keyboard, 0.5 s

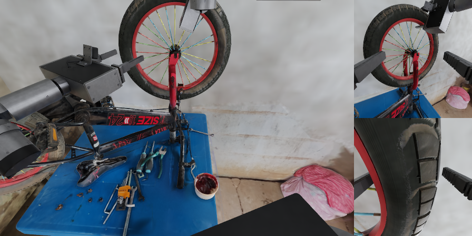R 56 27 709, 1 0 100, 34 -94 -1, 92. L -137 150 457, 53 -5 85, 85 0 -53, 91. Base. Head -19 38. Camera 748, 0 62 79, 100 0 0

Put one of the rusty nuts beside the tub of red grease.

R> f1 s40 x1 L> d13 f69 w7 k5 q8 x6
